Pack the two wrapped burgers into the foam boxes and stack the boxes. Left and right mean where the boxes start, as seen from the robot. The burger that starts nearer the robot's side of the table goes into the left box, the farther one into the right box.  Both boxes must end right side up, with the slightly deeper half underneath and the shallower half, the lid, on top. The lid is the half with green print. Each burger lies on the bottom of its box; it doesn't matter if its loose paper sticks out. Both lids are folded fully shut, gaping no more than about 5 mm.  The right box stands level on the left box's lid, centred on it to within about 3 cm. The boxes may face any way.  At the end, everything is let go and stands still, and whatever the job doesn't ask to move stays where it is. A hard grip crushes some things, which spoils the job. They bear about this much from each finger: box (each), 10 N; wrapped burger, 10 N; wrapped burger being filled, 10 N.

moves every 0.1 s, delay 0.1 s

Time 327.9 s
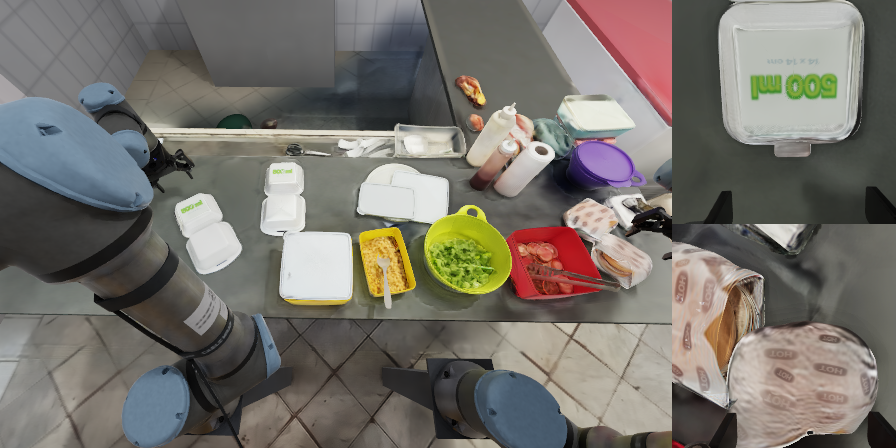C563 R703665318500600500569500427087 L375673374500600500417500444088

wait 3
R500502499 L500503499
R501504498 L501507499
R501513497 L501516499500500500460
R501521496 L502523499500500500460
R501533495 L502532498500500500460
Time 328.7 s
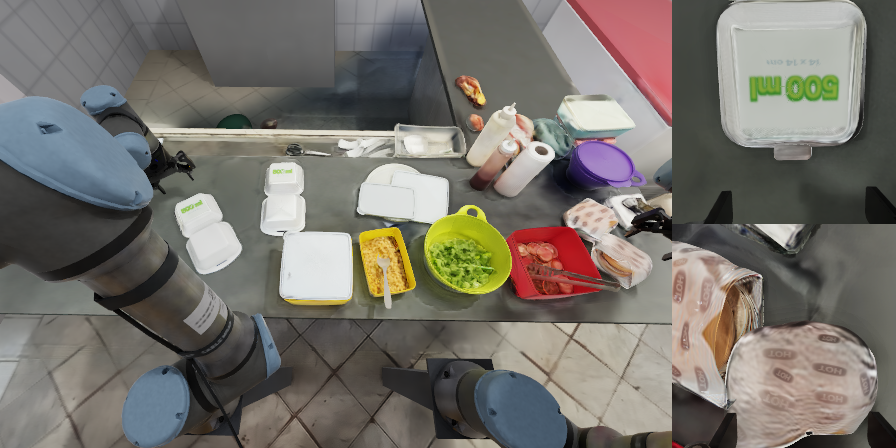C563 R703666318500600500569500427087 L375675374500600500417500444088

R501543495 L503538498
R501550496 L502537499500501500474
R501554497 L502535499500501500489
R501549498 L501527500
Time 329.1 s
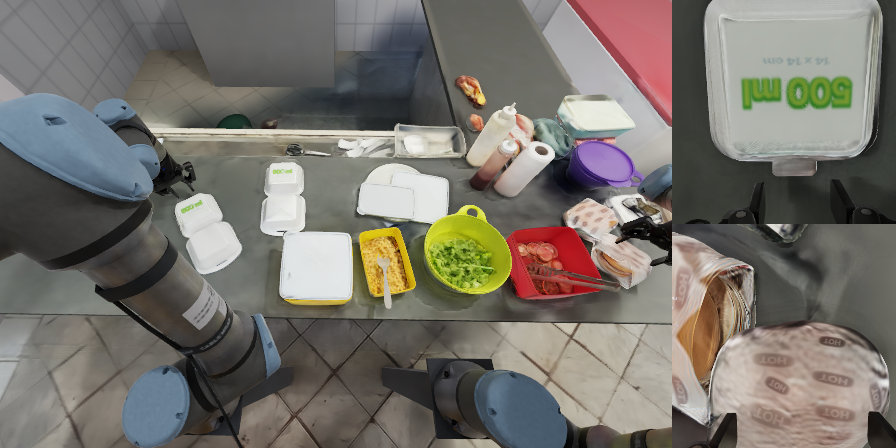C563 R704676317500600500569500427087 L376683374500600500417500444047

R500544498 L501519500
R500533499 L501512500
R500523499 L501506500
R500515499 L501503500
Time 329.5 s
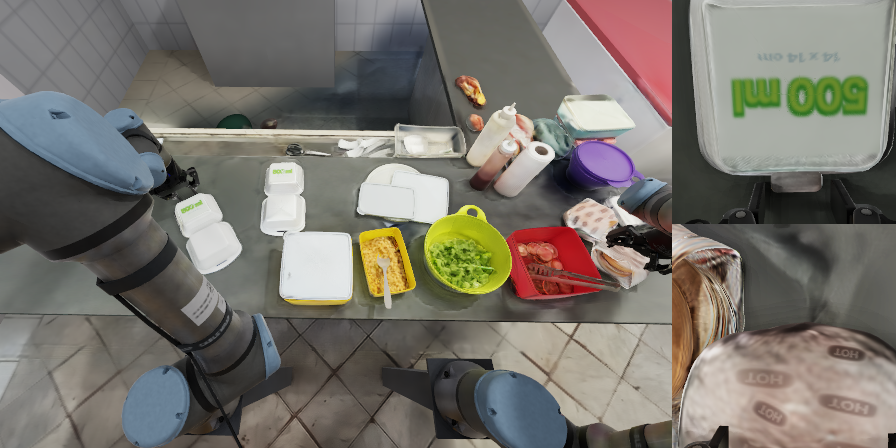C563 R704686316500600500569500427087 L376689373500600500417500444048

R500508500
R500505500
R500503500
hold
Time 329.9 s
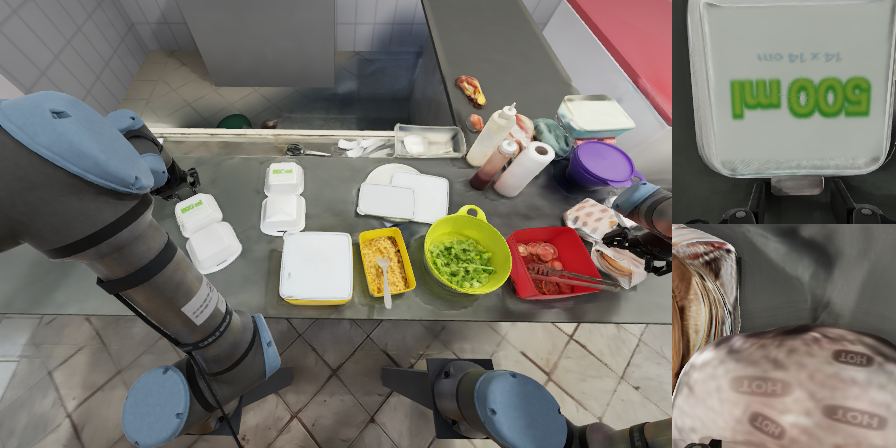C563 R704689316500600500569500427087 L376689373500600500417500445048

hold
hold
hold
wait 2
R500499500500501500485 L500500500500500500487
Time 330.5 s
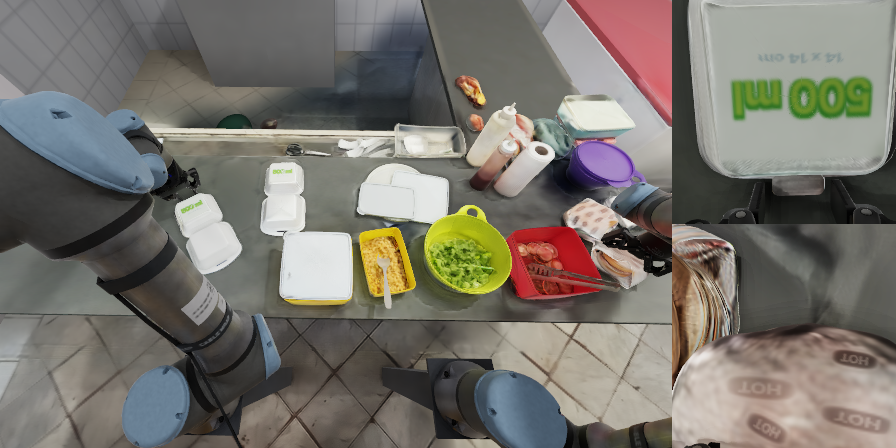C563 R704689316500600500569500427087 L376689374500600500417500445048

R500499500500501500485 L500500500500500500487
R500499500500501500485 L500500500500500500487
hold
R500499500500500500493
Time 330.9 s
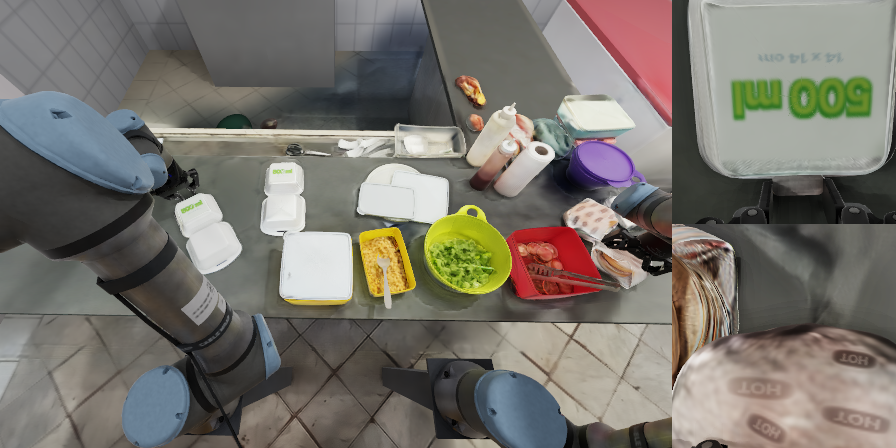C563 R704689316500600500568500427076 L376689374500600500417500445036

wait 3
R500496500
R500493500
R500480500 L500497500
R500468501 L500494500
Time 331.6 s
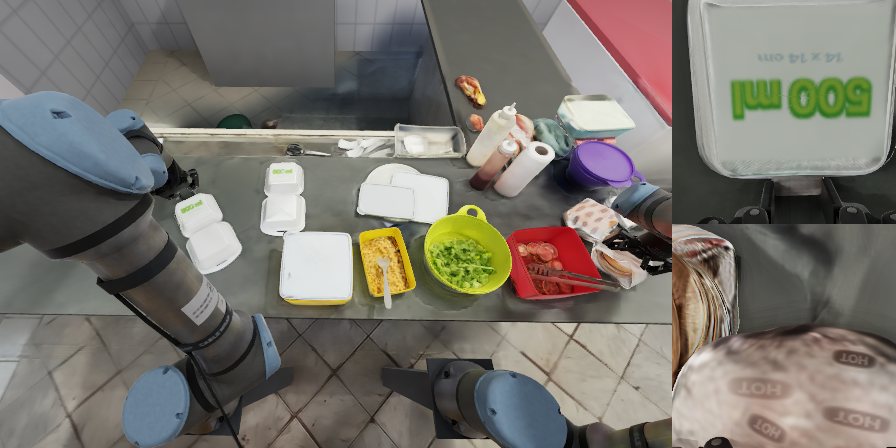C563 R704689316500600500568500427073 L376689373500600500417500445035

R501448501 L500488500
R501432501 L499481500
R501416501 L499479501
R500404500 L499480501
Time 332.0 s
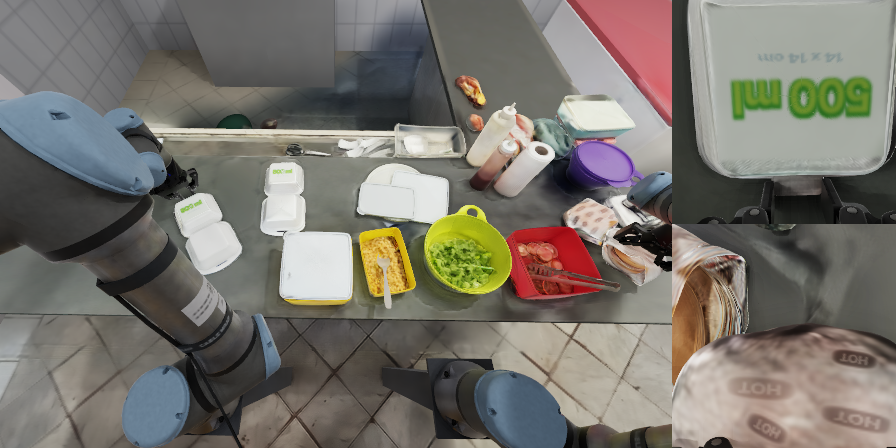C563 R704678316500600500568500427073 L376688373500600500417500445035

R500398500 L499485501
R500395500 L499490502
R500403500 L499493502
R500412500 L499495502
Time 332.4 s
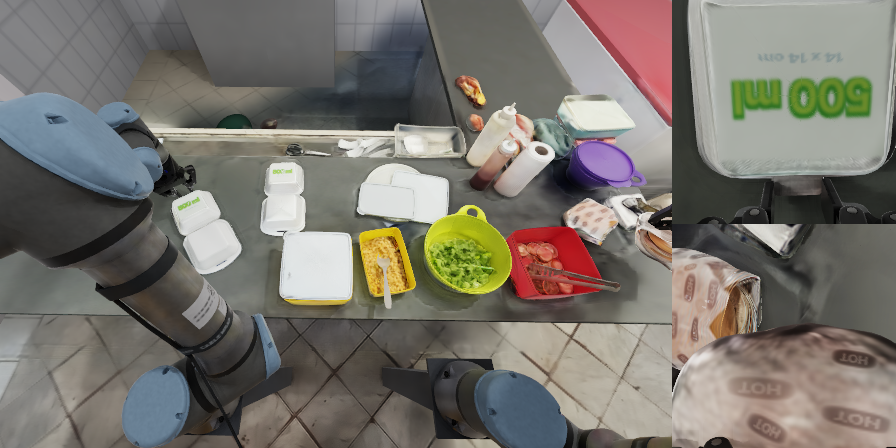C563 R704654316500600500568500427073 L376684373500600500417500445035

R500431500 L499496501
R500448500 L499497501
R500466500 L499498501
R500480500 L499498501
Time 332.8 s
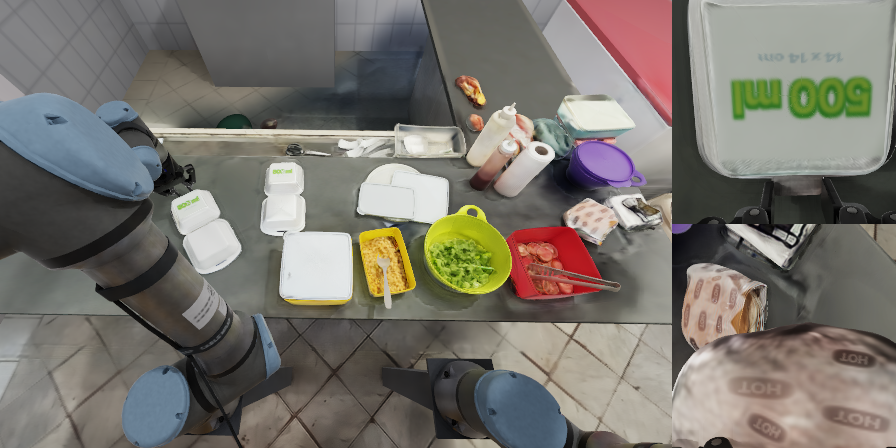C563 R704636316500600500568500427073 L376684373500600500417500445035

R500489500
R500494500
R500497500
hold
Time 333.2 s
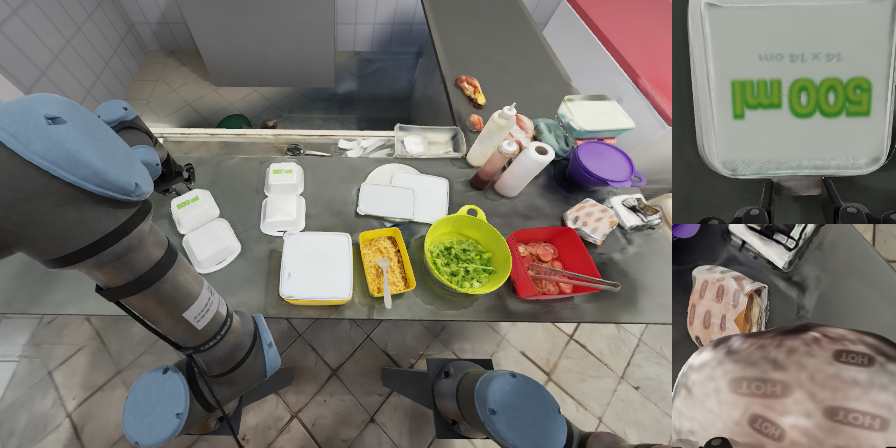C563 R704633316500600500568500427073 L376683374500600500417500445035

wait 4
R496496501 L500496500502500501500
R492491502 L500491500504500503500
R476485503 L500476501510500507500
R462480505 L500464501515500510500
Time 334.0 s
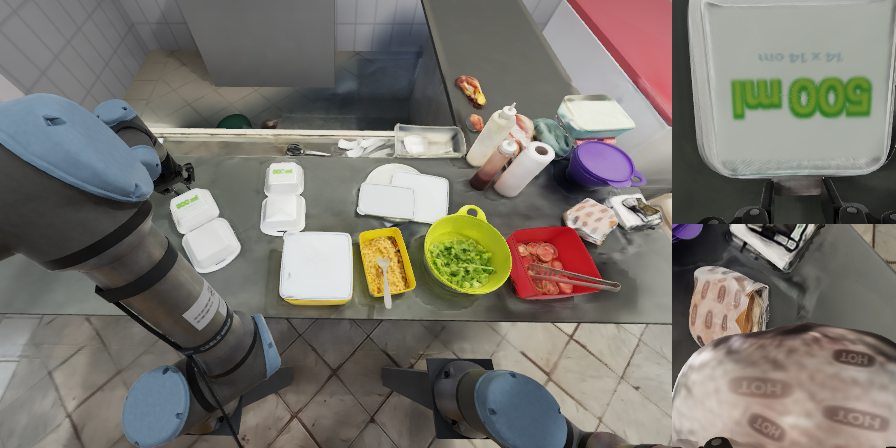C563 R703631316500600500568500427073 L376682374499600502417500445035

R438478507 L500445500522499515500
R419478508 L500430500528499519500
R400483510 L501418499531499521500
R387488511 L502410497532500521500
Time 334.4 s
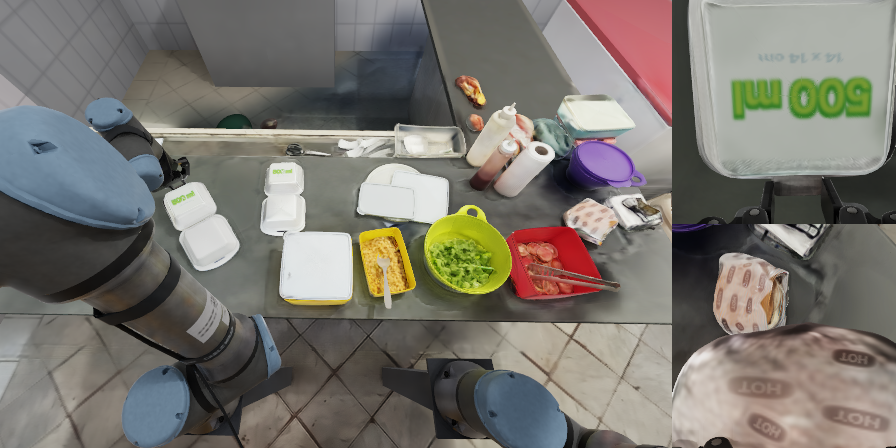C563 R690626318500600500568500427073 L375670374488598518417500445035

R378494512499501501500 L503406496529500520500
R373498512 L505404495526501518500
R370501512 L511409497522506514500
R369502512500501500500 L517415500519511511500
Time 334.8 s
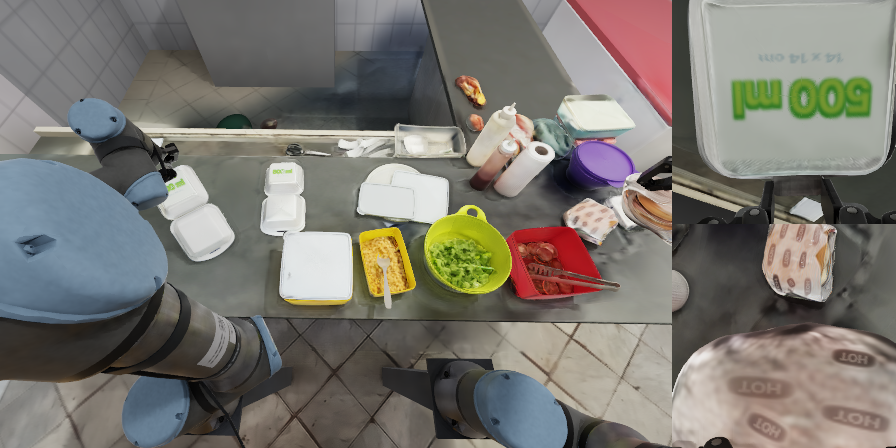C563 R662623322500600500568500427073 L376648374472587541417500445035

R368502511 L529427503516521509500
R368502511500502500500 L538438506515530507500
R368502511 L550451507514541505500
R369502511 L560462506514550504500
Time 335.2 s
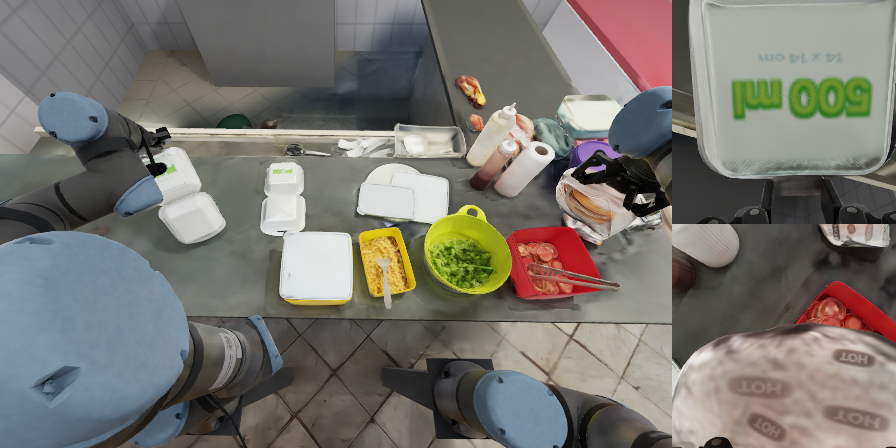C563 R630623326500600501567500426073 L382629375474577558409500458035

R369502511 L565469501515556503500
R369502511 L568474496515560501500
R368502511 L566476489515561499500
R368502511 L564477484515562497500
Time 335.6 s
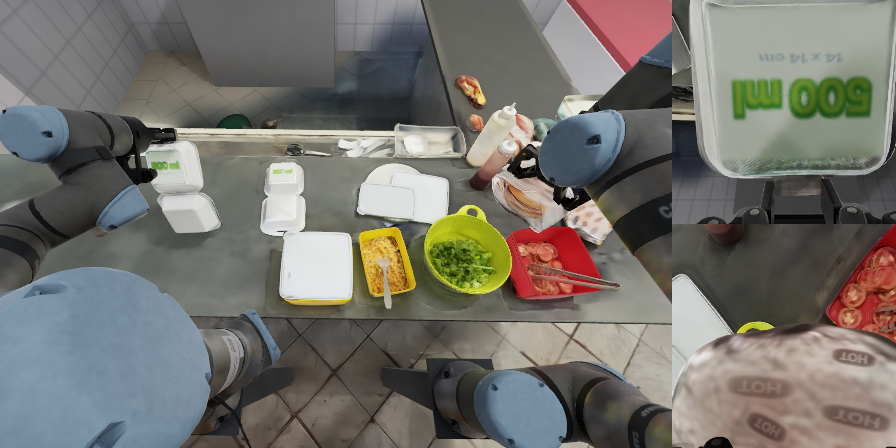C563 R598623329500600501566501425073 L396621375502570572400500502035

R368502511499501500500 L556477478517560494500
R368502511 L548476475518557492500
R368502512 L534475473521549487500
R367501512500502500500 L523475471524542483500
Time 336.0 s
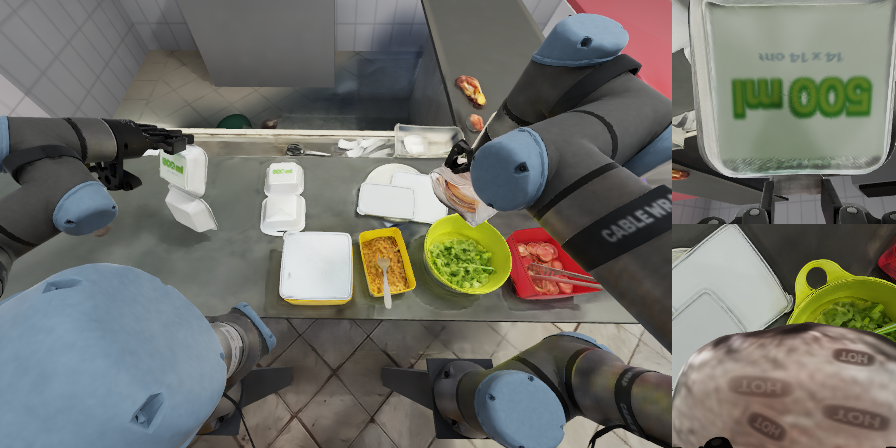C563 R566623332500600500566500425073 L411617371541561568414501551035

R367501512 L509478470528532477500
R366501512 L498481470530523472500
R367502512 L490486471531515469500
R399502509 L487488476528508471500
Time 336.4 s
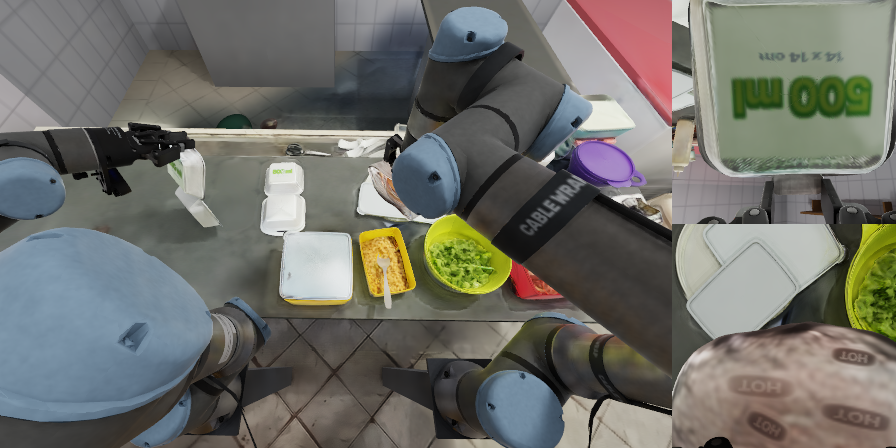C563 R539623336500600500565500424073 L415614365564547561431501572035

R399502509 L481491475529504468500
R396502510 L475498474530500466500
R386502512500501500500 L470504471531498464500
R377502513 L463514468531497464500
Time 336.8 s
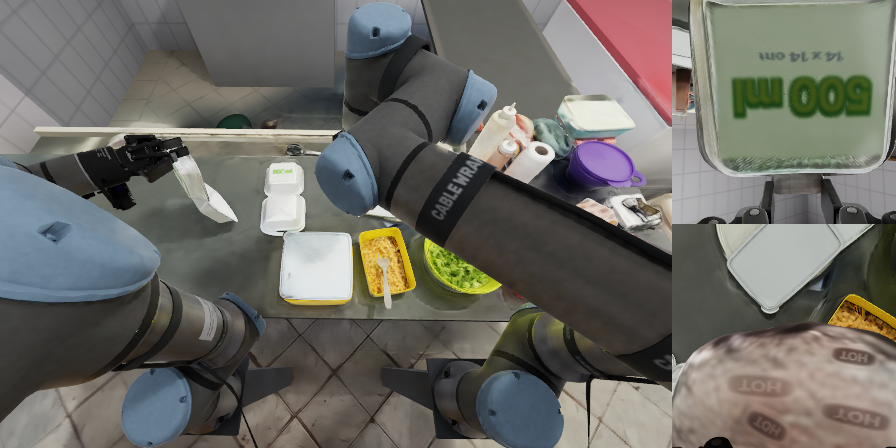C563 R509623339500600500565500424073 L413614359577520560438501579035

R372502513 L457522464531497463500
R370503513499501499500 L450531460526496469500
R369504512 L444538457522496474500
R371509512 L443543458514496484500
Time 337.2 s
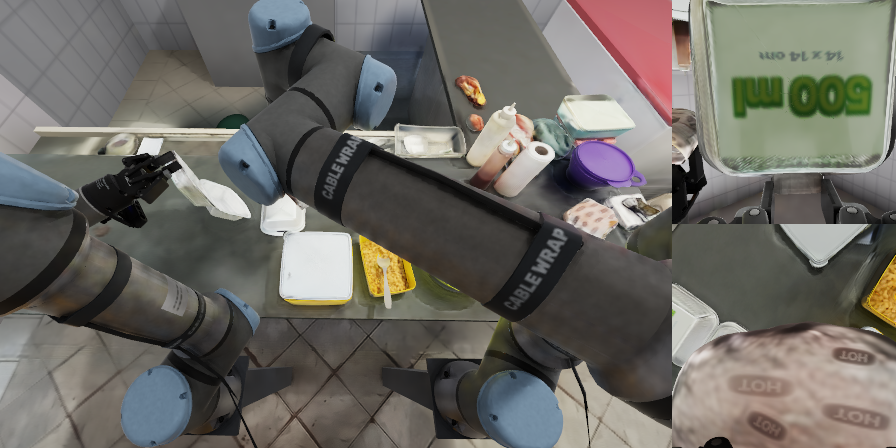C563 R479623342499600500564501423073 L406619353579492561439501579035

R374515511500501499500 L448545460505497495500
R380526511 L458546466497498504500
R386536510 L466548471492499510500
R393547510 L475544478490499511500
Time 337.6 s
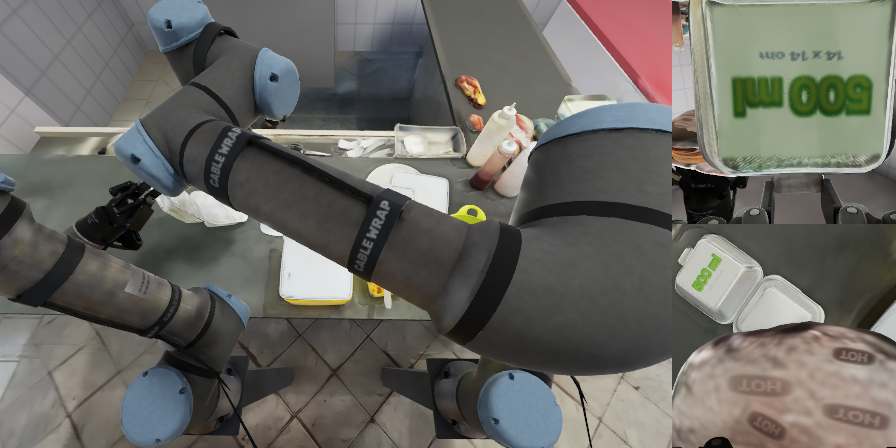C563 R451625345500600500564500423073 L394628344576480562437500577035

R398556510 L482540484490500511500
R406562509 L489531490492500509500
R412566508 L493524494494500507500
R426562507 L496516496496500505500
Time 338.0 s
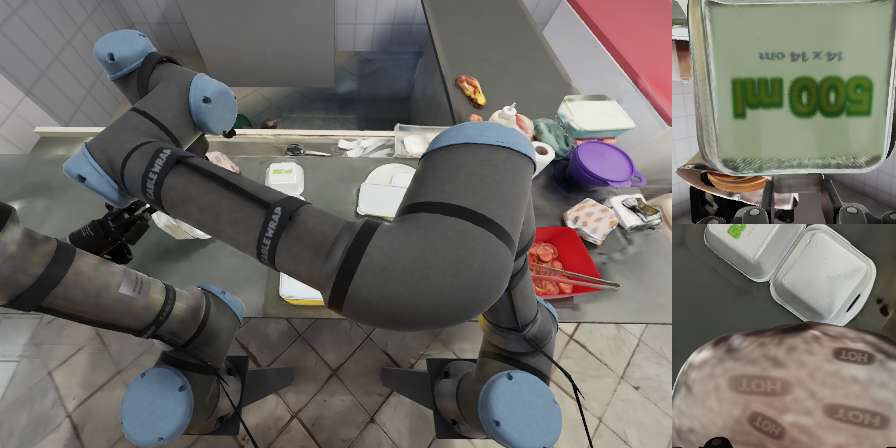C563 R426635348500600500564500423073 L388638339577492563436500577035

R437557505 L498510498498500503500
R453545504 L500505498
R466535502 L501503499
R479524501
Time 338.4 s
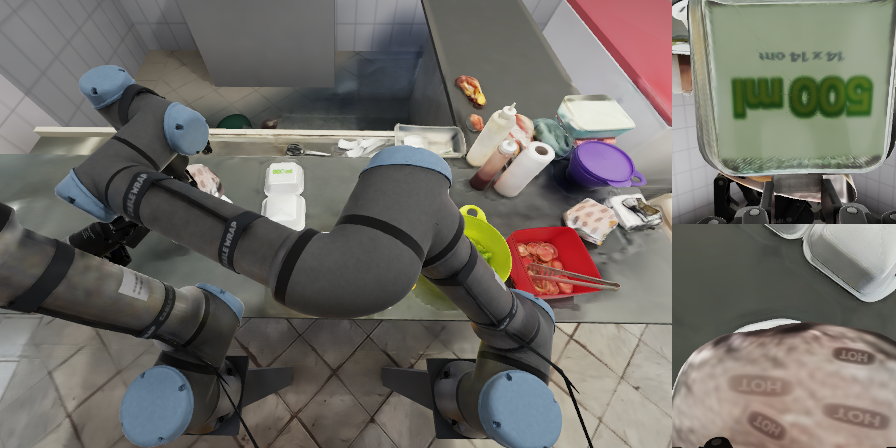C563 R407650350500600500564500423073 L387642338577497564436500577035

R488516500
R494510500
R498506500
R499504500
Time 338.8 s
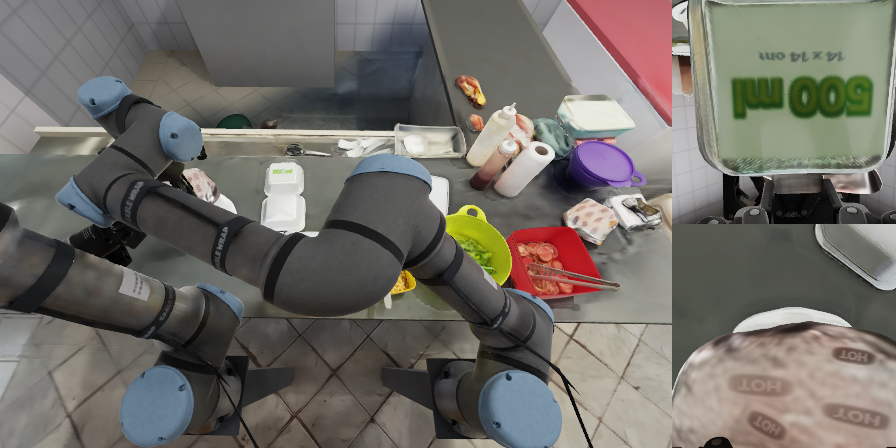C563 R403654351500600500564500423073 L387642338577497564436499577035

hold
hold
hold
hold
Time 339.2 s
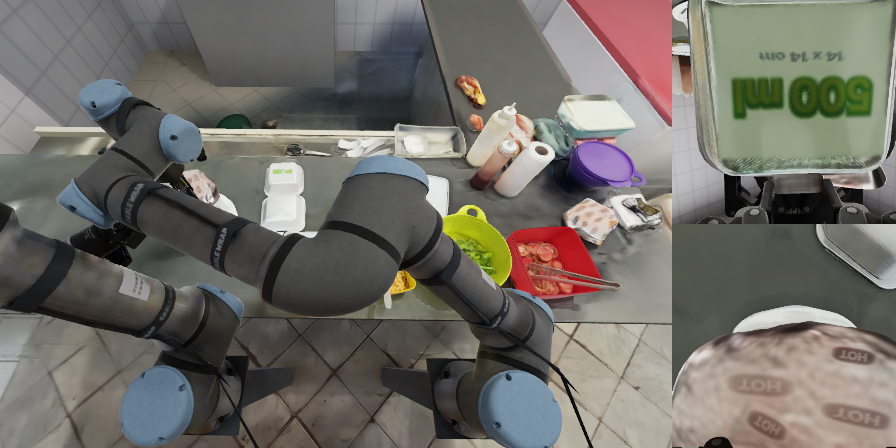C563 R403656351501600500564500423073 L388642338577497564436500577035

hold
hold
hold
hold
R501498500
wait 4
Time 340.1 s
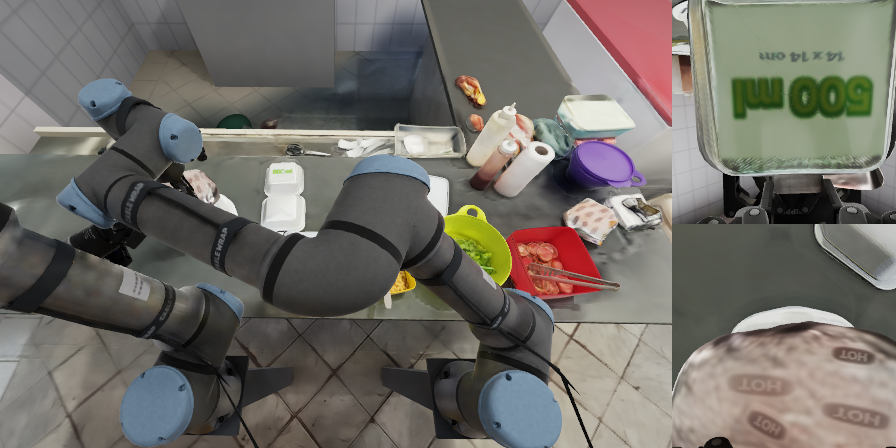C563 R403655350501600500564500423073 L388642338577497564436500577035

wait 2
R499505500
R499510499
R498522499
R498533498
R497549497
R497562497
